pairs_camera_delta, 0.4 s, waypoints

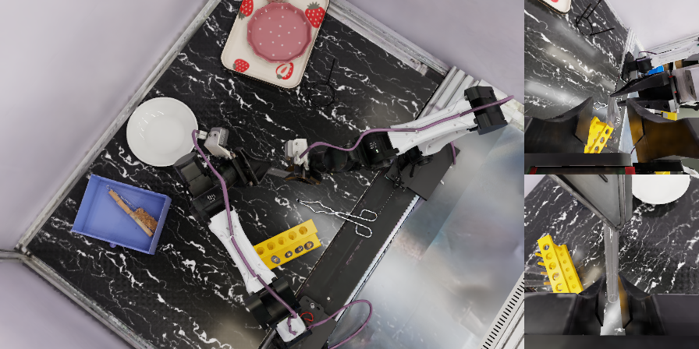R 66 -3 1316, -88 13 45, 1 -96 29, 17. L -6 -29 1276, 63 -59 51, 65 3 -76, 52. Camera 1494, 0 -19 -98

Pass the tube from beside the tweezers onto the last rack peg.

R: rotation rx=+0.2 ry=+0.4 rz=+0.1 grip=-15 | L: position x=+2 y=+4 z=-3 rotation rx=-0.9 ry=-0.6 rz=+0.1 grip=-16
